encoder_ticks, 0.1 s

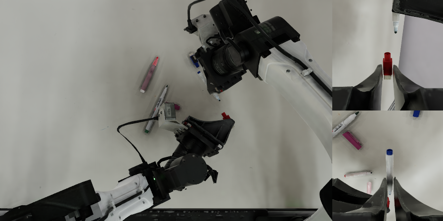R joints 26 114 91 -56 -15 -6, 336 -101 83, 8 32 -94, 56 -79 -23, 8. L joints -67 118 47 51 -32 -92, 249 -132 64, 80 -52 -28, 15 -28 95, 12. Camera 151 5 752, 19 0 -98, 0 -100 0
2343,3343,3087,1411,1880,1975,8,1282,3392,2578,2630,1681,1000,12

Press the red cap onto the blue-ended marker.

2343,3343,3087,1411,1880,1975,0,1285,3404,2590,2657,1658,986,0
